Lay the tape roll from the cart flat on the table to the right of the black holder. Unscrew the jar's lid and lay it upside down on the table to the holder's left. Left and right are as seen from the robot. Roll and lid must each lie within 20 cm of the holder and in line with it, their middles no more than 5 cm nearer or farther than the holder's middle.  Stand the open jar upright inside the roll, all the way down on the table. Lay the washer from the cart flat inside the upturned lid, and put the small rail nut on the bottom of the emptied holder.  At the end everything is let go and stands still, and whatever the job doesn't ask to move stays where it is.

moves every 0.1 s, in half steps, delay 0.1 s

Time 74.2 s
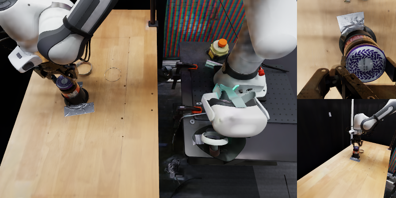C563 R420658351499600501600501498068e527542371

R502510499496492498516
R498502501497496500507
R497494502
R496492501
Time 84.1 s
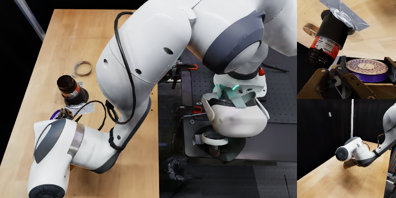C563 R416664319465557574425530441066e526563325

R495544496479536546490
R495570496491516522490
R492584496496508511490
R489576496498504507490
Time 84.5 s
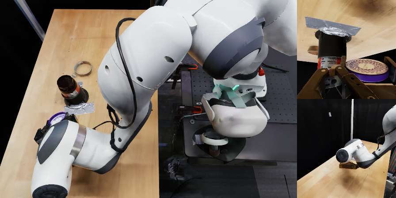C563 R416668319465557574410503456066e526565323

R485570494
R484558492
R483552490
R484546492
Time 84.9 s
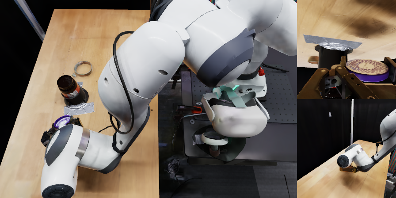C563 R417676320466558574410502457066e524570322

R484538492
R484534492
R486534491
R486534491
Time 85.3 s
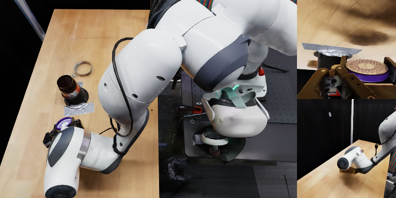C563 R417680320466558574410501457066e523573322

R487536492
R487536492
R487530492
R487524492
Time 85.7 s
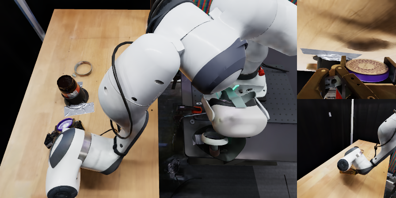C563 R417683319466558574410501457066e523575321

R486520495
R488518494
R489516496
R494512495
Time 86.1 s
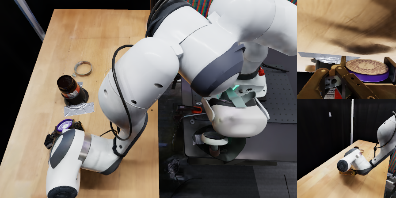C563 R416684319465557574410501457066e523577321

R496506495
hold
hold
R501496504
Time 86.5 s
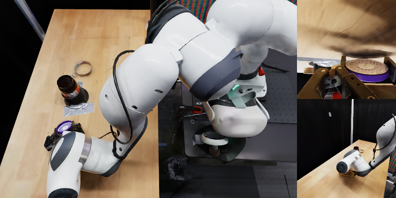C563 R415686318465557574410500457066e523579320

R504496505
R504498505
R504498502
R504498502
R504498502
R504498502
R504498502
R504498502
R504498502
R504498502
R504498502
R504498502
R504498502
R504498502
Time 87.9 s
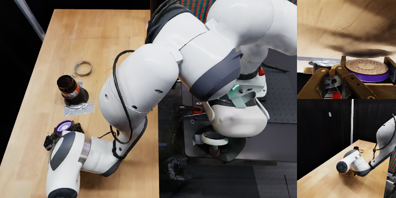C563 R415686318465557574410500457066e523579320

hold
R503498500499500498522
R502500499500500500522
R500500500500500500522
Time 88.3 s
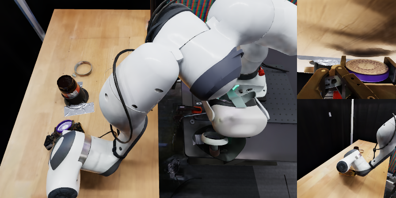C563 R415685319465557574410500457069e523579320

R500502500500500500516
R500502500500500500507
hold
hold
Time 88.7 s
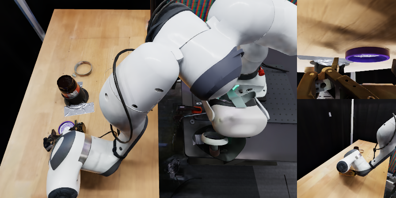C563 R415685319465557574410500457088e523578320

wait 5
R498486497496496498500
R498474497492492496500
R498442494483484490500
R498416494475476484500
R502402503472470479500
R510400513469466476500
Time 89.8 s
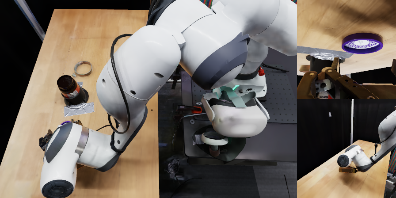C563 R413679317463564567413500452088e523570324

R520414527470464473500
R526432535470464470500
R532444539470464467500
R530450540473464468500
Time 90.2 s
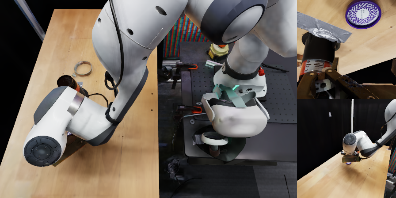C563 R413665320462578551422503437088e526552336

R529450538473462468500
R525448536473462470500
R524448535473464470500
R519448536473464470500
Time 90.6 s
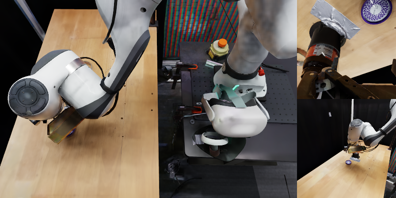C563 R415657326469589533435505424088e530542348

R516448535474464472500
R515450536474464472500
R514462552476464471500
R516474565479464468500
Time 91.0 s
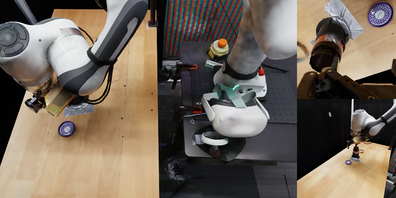C563 R417649331478596515450502413088e533537358

R511488552486474478500
R507498550490480480500
R504504542492482483500
R503506540494484482500
